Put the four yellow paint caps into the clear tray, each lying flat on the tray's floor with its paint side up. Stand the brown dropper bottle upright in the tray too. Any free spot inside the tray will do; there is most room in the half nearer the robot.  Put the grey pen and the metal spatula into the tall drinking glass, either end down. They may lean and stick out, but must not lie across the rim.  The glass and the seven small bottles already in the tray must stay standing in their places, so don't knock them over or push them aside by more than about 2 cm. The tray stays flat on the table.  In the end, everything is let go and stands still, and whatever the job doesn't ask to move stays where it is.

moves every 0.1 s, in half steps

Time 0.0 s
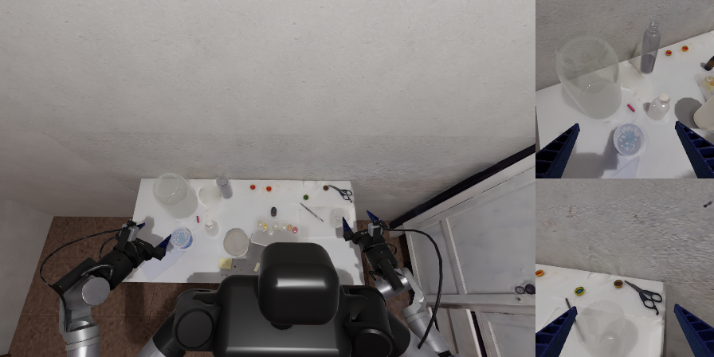C566 R585763326475528593597503525104e612715200 L403733304532558575592500460104e401692191

R495508512498508500460
R488516525496514500460
R477514541496522500460
R476514551494528500473
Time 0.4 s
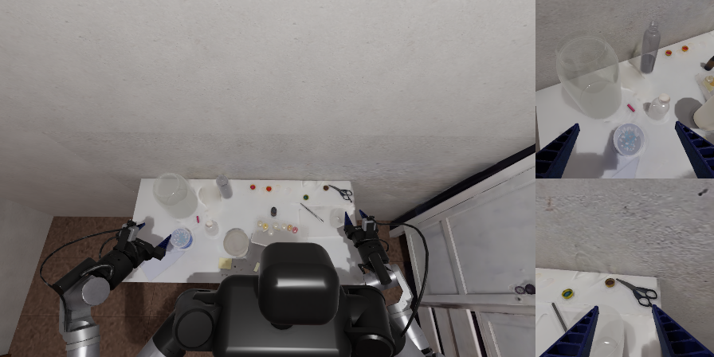C566 R584768332488532594599502512053e603729202 L403733304532558575592500460103e401692191

R466508558494532502485
R464506562492532501495
R457502565490530503500
R455502565490530503500
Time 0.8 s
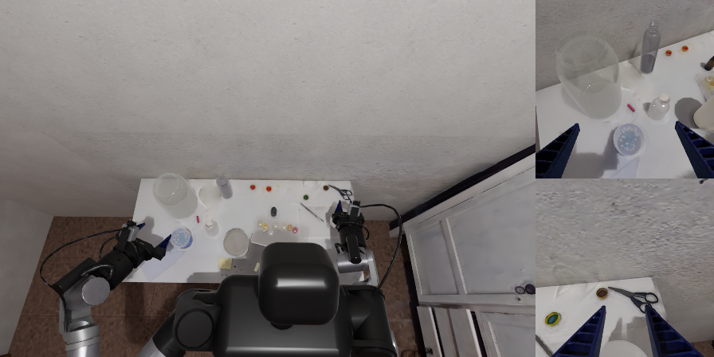C566 R578770344511539591599502487043e580752216 L403733304532558575592500460103e401692191

R467502540494518504500
R465508538492518503500e471522574
R469514548488528503500e461520602
R461502541494514504500
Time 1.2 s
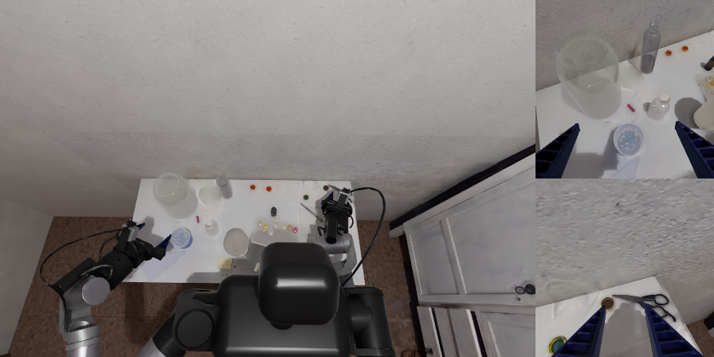C566 R572771352524545586596503471043e569758234 L403733304532558575592500460103e401692191

R465512536492516503500
R467522542486526503500e451500597
R462512533492514505500e489496577 Le500500500
R472520526490516501500
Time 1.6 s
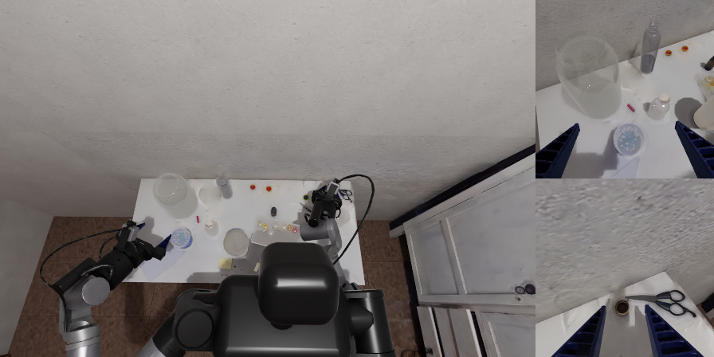C566 R567775359535552578591503458043e562758248 L403733304532558575592500460103e401692191

R487522513492514499500e493492544 Le500500500
R483508509e520494529 Le500500500
R487522513492514501500
R483520513492512503500e491490543 Le500500500
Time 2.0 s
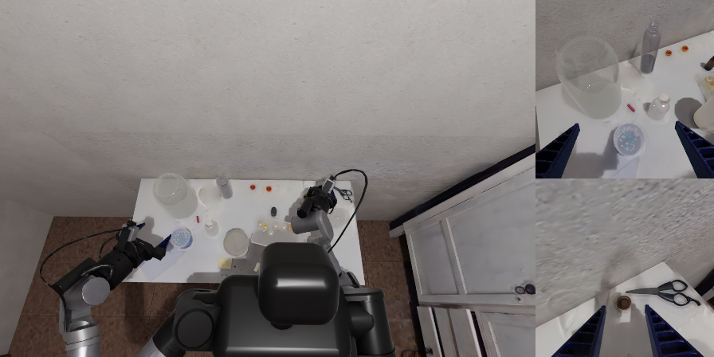C566 R563779361540556572586503450043e561757256 L403733304532558575592500460103e401692191

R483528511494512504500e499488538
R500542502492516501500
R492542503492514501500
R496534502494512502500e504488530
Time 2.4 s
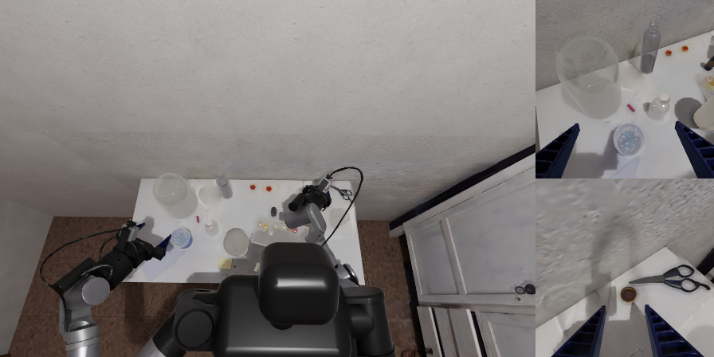C566 R562786362546560565581502441043e559755262 L403733304532558575592500460103e401692191

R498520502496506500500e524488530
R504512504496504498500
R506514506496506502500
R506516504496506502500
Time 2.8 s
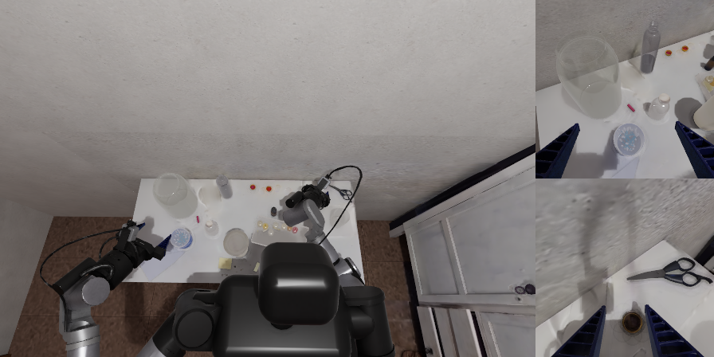C566 R563789363548562562578501438043e561753267 L403733304532558575592500460103e401692191

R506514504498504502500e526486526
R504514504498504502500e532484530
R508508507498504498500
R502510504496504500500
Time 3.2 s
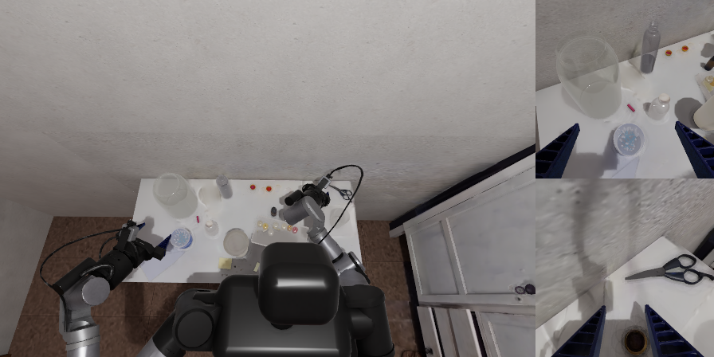C566 R563792363550564559576501435043e565751271 L403733304532558575592500460103e401692191

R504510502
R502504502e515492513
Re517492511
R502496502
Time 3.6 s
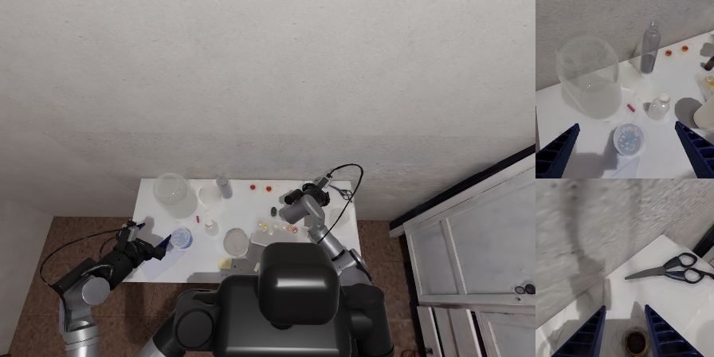C566 R564793364550564558576500435043e566750273 L403733304532558575592500460103e401692191

hold
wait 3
R498502494
R495502490498498502500
R493502487
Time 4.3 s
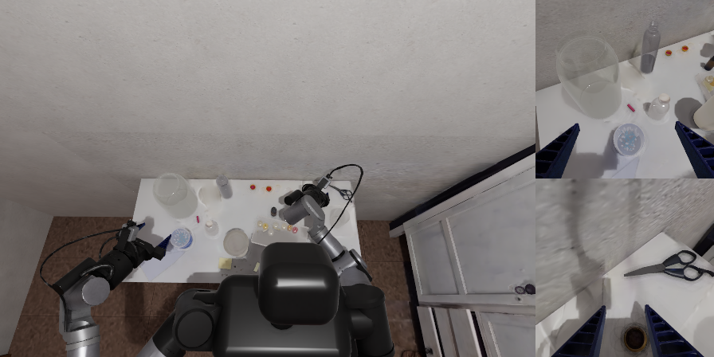C566 R563793363549565558576500435043e567750272 L403733304532558575592500460103e401692191

R495502488498496502500e522496502
R495504486498496504500e526496502
R495498490498496502500
R491500487
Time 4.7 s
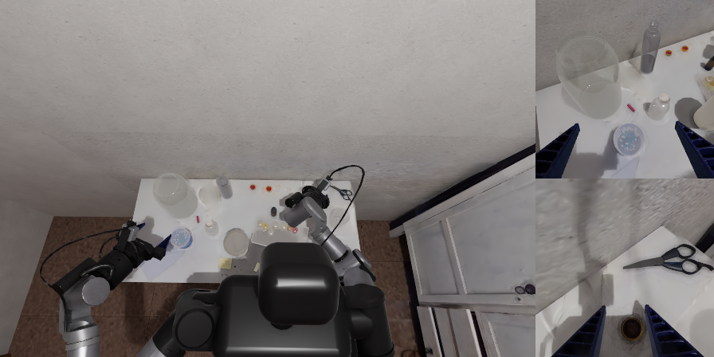C566 R562793360547567558577501437043e570750272 L403733304532558575592500460103e401692191

R495504486496496502500
R495504486496496502500
R497500490
R497504492498496504500e520496503
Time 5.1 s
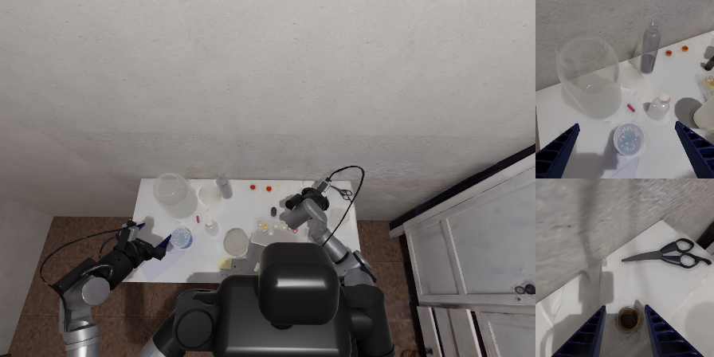C566 R561794358545569557579500438043e571750271 L403733304532558575592500460103e401692191

R495508490496492504500e524494502
R499506492496492502500
R493508489494492504500
R497508490494492504500
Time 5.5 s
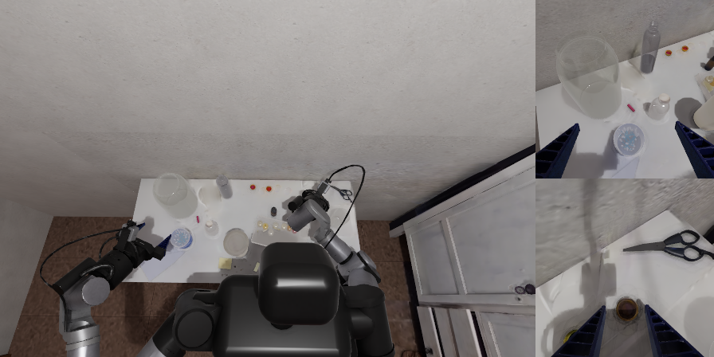C566 R560796356540572557582500443043e574750270 L403733304532558575592500460103e401692191

R497506490496492506500
R497508490496492506500
R498506494496496502500
R502506500
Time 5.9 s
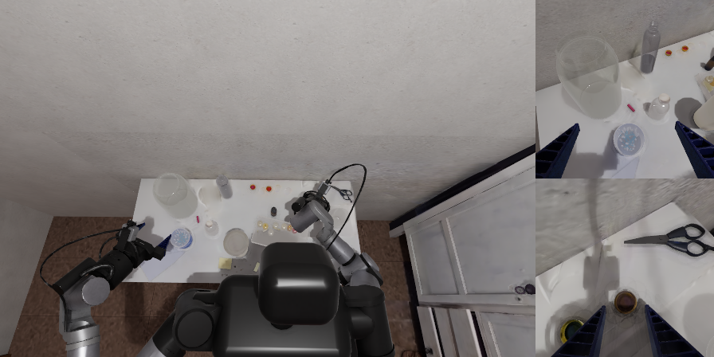C566 R559797354536575556584500446043e576750269 L403733304532558575592500460103e401692191

R504510504498498502500
R502512506
R508512507
R506514504498498500500e512494505
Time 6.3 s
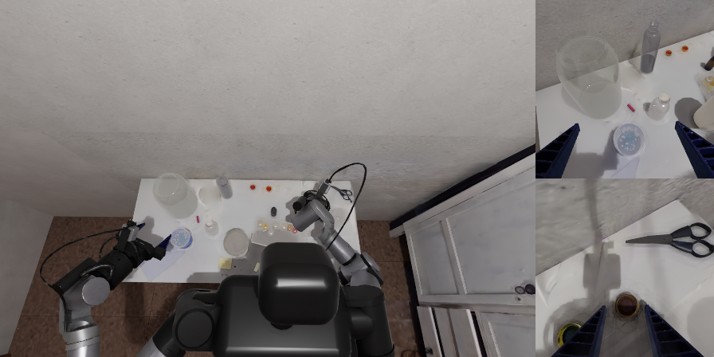C566 R560799355534576556585500447043e577750269 L403733304532558575592500460103e401692191

R506514504e514494505
R505510508498496500500
R502508504
R504506502
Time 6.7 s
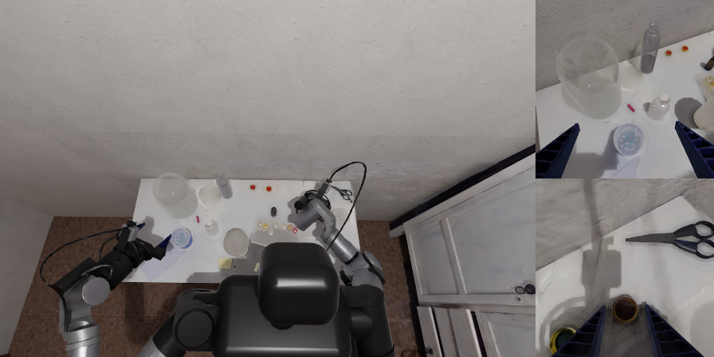C566 R560801356533577555586500448043e578749270 L403733304532558575592500460103e401692191

R502506502
R502508500
R500510500
R500510500
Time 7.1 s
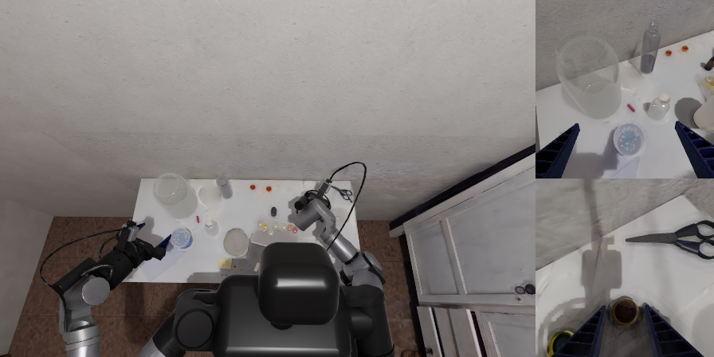C566 R561802356533576555586500448043e578749270 L403733304532558575592500460103e401692191

R498510498
R498504498
R498500498
hold
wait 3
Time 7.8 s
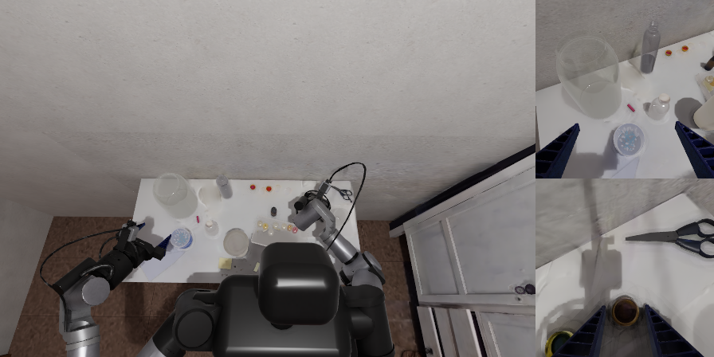C566 R561803356533576555586500448043e578749270 L403733304532558575592500460103e401692191

R500500500500500500473
R500500500500500500473
R500500500500500500484
R500500500500500500490
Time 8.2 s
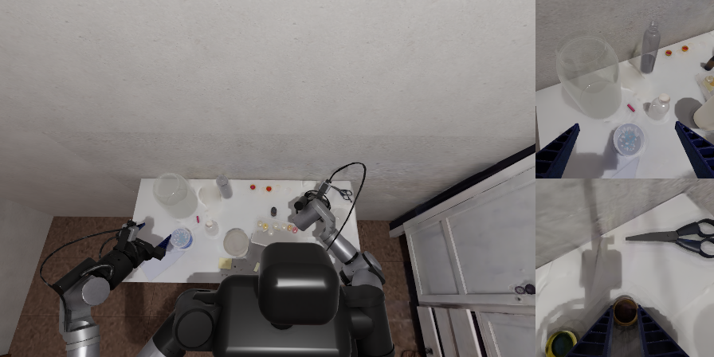C566 R561803356533576555586500448026e578749270 L403733304532558575592500460103e401692191

R500500500500500500490
R500500500500500500490
R490480497500494500490
R482460495500488500490
R453448489502478500490
R429448483502470502490
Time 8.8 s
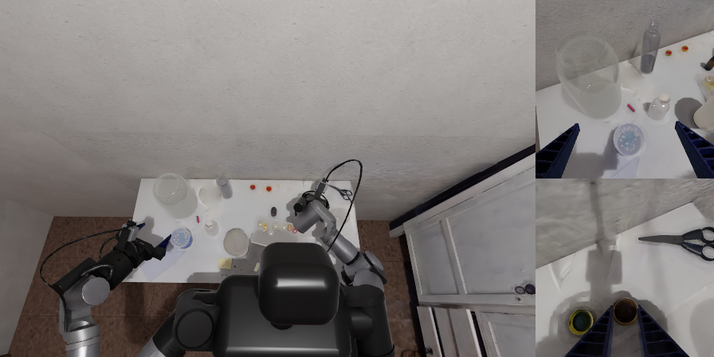C566 R554796354527577558591500459026e579748270 L403733304532558575592500460103e401692191

R421456481502468502490
R433462483502472500490
R439470482502474500490
R441472478502472500490
